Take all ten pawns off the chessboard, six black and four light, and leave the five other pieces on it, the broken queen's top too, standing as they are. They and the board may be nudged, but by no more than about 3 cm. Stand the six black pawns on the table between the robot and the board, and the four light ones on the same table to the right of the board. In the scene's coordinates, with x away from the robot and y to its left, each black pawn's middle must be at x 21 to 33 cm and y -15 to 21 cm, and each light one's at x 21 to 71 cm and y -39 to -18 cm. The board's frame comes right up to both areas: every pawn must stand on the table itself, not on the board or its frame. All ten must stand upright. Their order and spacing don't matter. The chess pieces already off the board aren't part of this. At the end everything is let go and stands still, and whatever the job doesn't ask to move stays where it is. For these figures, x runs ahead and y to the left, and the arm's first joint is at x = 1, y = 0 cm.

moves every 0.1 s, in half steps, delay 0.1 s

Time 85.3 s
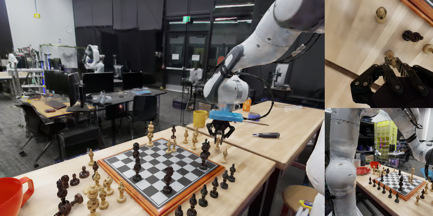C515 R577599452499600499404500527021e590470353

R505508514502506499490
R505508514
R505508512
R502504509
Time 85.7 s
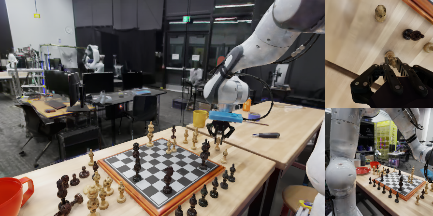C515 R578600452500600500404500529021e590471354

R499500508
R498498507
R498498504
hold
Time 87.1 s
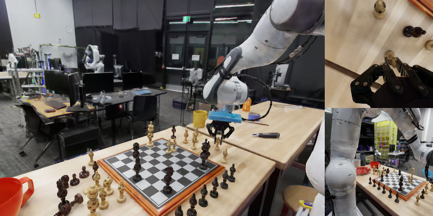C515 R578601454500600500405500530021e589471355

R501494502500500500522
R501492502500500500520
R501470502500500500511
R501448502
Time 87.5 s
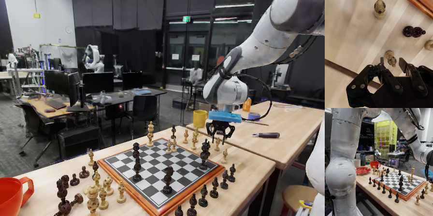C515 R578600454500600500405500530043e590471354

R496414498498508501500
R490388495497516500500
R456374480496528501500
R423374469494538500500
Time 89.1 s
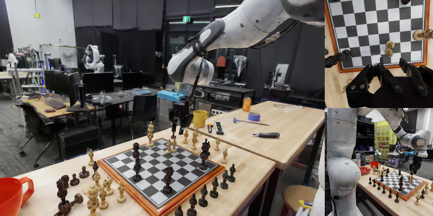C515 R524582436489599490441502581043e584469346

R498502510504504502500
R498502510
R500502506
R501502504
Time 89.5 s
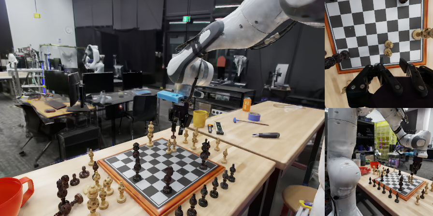C515 R523581437489599491442500581043e584469346

hold
R502504499
R500504497
R499504496
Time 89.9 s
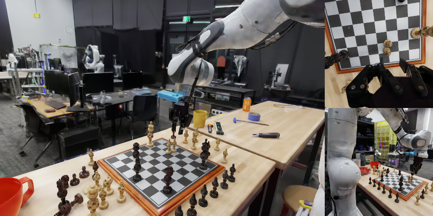C515 R524581438488599492443500582043e584469346

R499502496
R499502498
hold
hold
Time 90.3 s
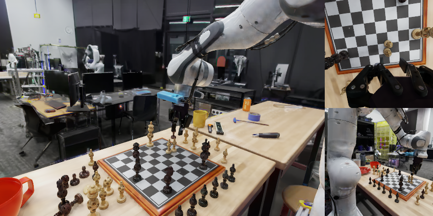C515 R523582437489599492442500582043e583469346

hold
R500522497
R498542494
R495562491
R493572492
R492564494
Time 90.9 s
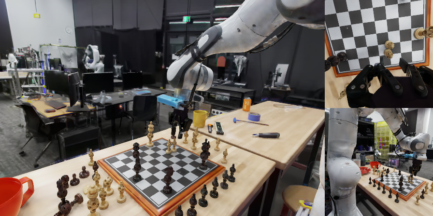C515 R523587436489599492443500582043e582469347

R492552497
R493530498
R494512500
R496502498
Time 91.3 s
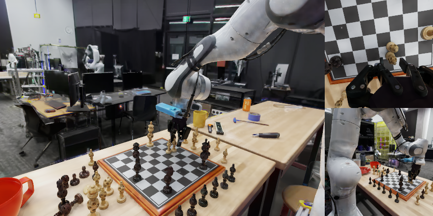C515 R523596436489599492444501583043e579471350

R496496498
R496496498
R496496498
R496498498501496502460
R496500498501498502460
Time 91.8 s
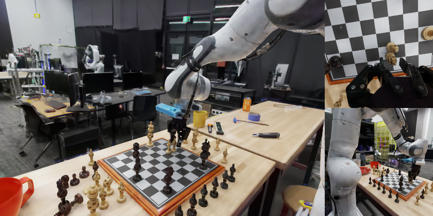C515 R522596436489599492443500582040e579471350

R499500498500498500461
R502500499500500500471
R504500499500500500480
R504500499500500500480
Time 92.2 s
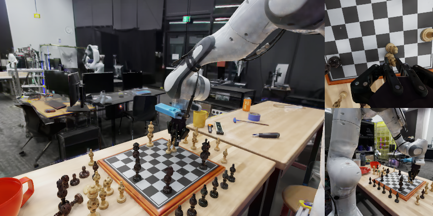C515 R522595436489599492443500582020e579471350

R504500499500500500480
hold
hold
hold
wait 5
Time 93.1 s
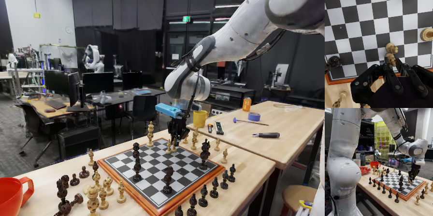C515 R522595436489599492443500582020e580471350

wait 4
R500484500
R504466502
R507440505500498500490
R511418504499494498490
R528390508499484498490
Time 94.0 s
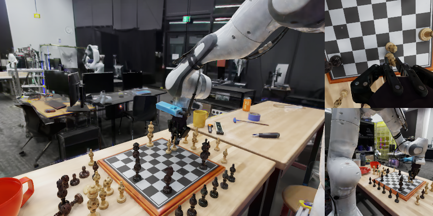C515 R522592436488599493443499582020e581470349

R544370514497474497490
R582366521499466496490
R615368525500460494490
R646392524500458494490
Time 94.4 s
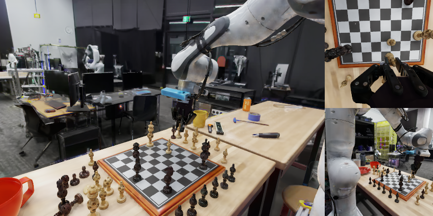C515 R530573437488599491431498572020e588467342

R662412521500458494490
R670438519499456496490
R675456517499456496490
R674490510500456494490
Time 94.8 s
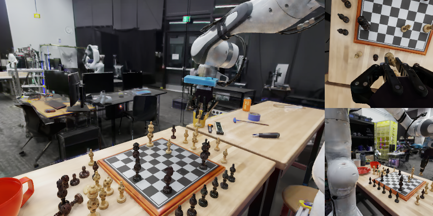C515 R555563440490599489417498556020e595465337

R673518506500456494490
R649566494499454493490
R626602489498454494490
R587630487500456494490
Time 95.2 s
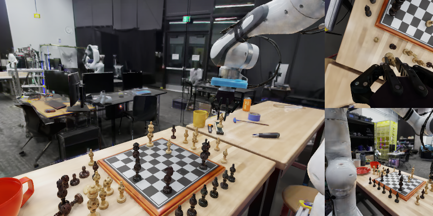C515 R578569440492599487407498536020e599465337

R562648489502458493490
R539638496502462493490
R526620499502468493490
R518590505502478493490
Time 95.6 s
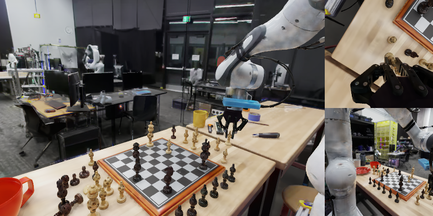C515 R584587436495599486402498520020e598465340

R514568509502484496490
R508548512502492496490
R503538513
R500524516
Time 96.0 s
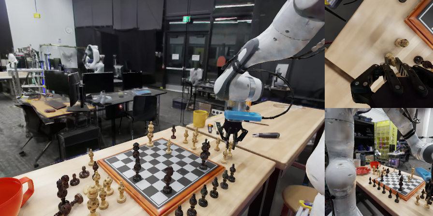C515 R586598435498599485401499511020e595467345

R499514517
R497506518
R496502520
R496502517
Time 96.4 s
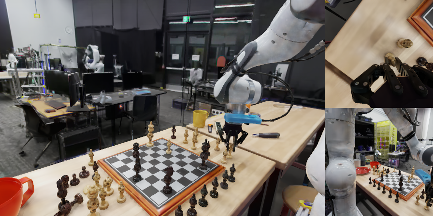C515 R586600435498599486401500511020e595467346

R498500515
R498500513
R502500509
R503500503
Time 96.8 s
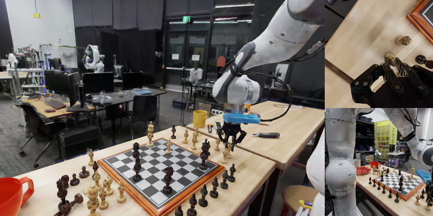C515 R586600437498599487401500511020e594468347

hold
hold
R500498497
R499498496
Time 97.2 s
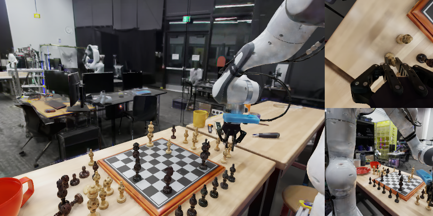C515 R586601437499599486401500511020e594468348

R499498496
R499498496
R500498497
R500498497
R500498497
R502496499498500501522
R500494500498500501522
R501494502500500500522
R501492502500500500520
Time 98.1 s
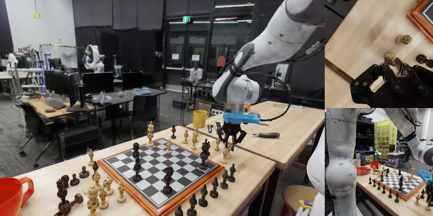C515 R586600437498599486401500511027e594468348

R501472504500500500511
R501450507
R499414511503492500500
R498388513504484499500
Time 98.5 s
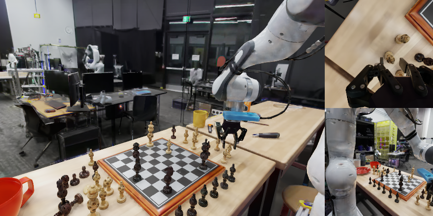C515 R585596438498599485401499511042e595467346

R465370509509470498500
R432366504510458496500
R386396494512450495500
R354432484512446495500
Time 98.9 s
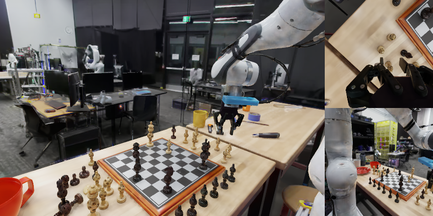C515 R576578440497599488400497494042e596465340

R340474478512444495500
R337502478512444495500
R340516481512444495500
R339522492514444495500
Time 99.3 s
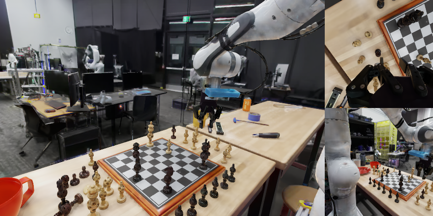C515 R549574434499600491406496466042e593465337

R337526496514446498500
R334528502514446498500
R359538506513452499500
R382546510511458501500
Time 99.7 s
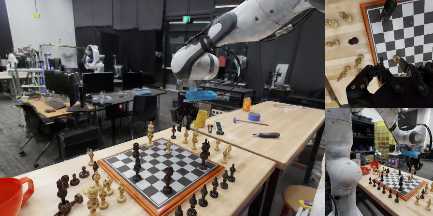C515 R524577430500600496419497442042e587467340

R429540516510472499500
R465526520507484499500
R487512522507492499500
R494504521507496499500
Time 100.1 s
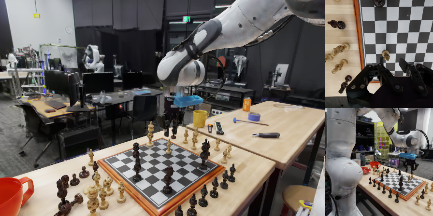C515 R516581430500600497425498433042e582468343

R496500517506498500500
R498502515506498500500
R499504514
R502504511
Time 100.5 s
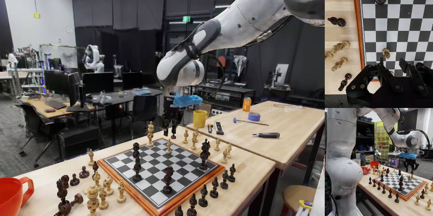C515 R515581431499600498426498433042e581468344

R502504506
R501502504
hold
hold
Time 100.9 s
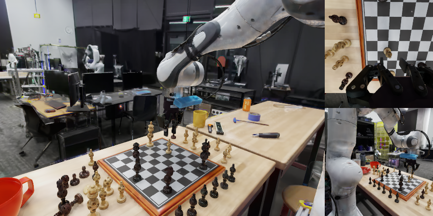C515 R515582432500600500427500432042e581469344

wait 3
R500522497
R500544497
R500564497
R502576496
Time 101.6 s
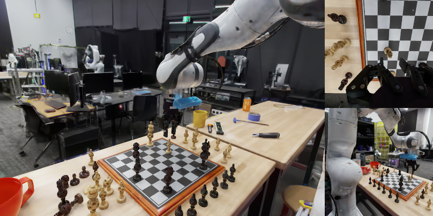C515 R515584433500600500427500432042e580469345

R502570493
R502556493
R502534493
R503516492
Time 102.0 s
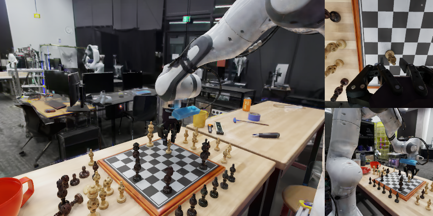C515 R515595433501600500427501432042e577472349

R503504492
R503500492
R502498490
R502498490
R502500490500502503460
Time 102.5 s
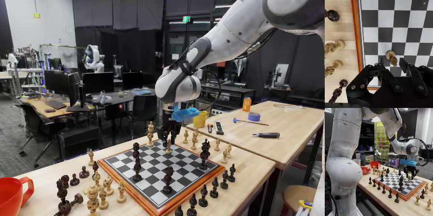C515 R515595433501600500427501432042e576472350

R502502490500502503460
R502500490500502503462
R501496492500502503471
R500494494498502501480
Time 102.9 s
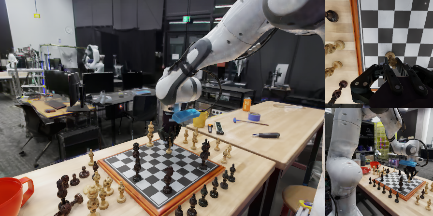C515 R515596433501600500427501432021e576472349

R500494494498502501480
R500494494498502501480
R500494494
R500496494
R502496496
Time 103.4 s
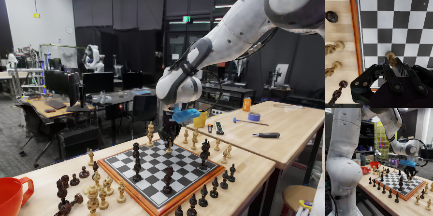C515 R515596432500600500426500432021e577472349

R500498497
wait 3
R500484500
R502466499
R502440499
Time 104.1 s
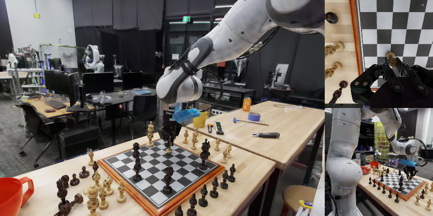C515 R515595432500600500426500433021e578471348

R501418502
R523396499
R543382494
R589390486
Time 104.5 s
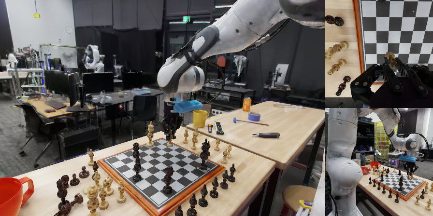C515 R517582430499600499426498433021e583468342

R626402477
R661432468
R680456460505496496490
R686474454505496496490
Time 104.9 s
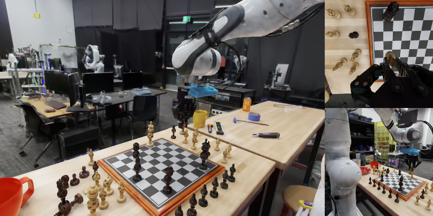C515 R532570428498600498425498434021e593465333

R685482450505494496490
R682496450505494496490
R679506450504494499490
R669538453504494499490
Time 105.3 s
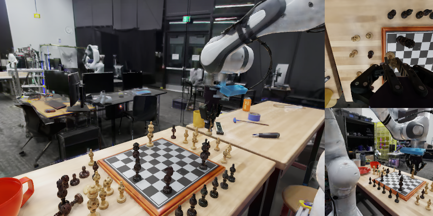C515 R558568422499600498424498435021e605464320

R659566457504494499490
R624600469506494498490
R595626481506494498490
R560624493506494498490
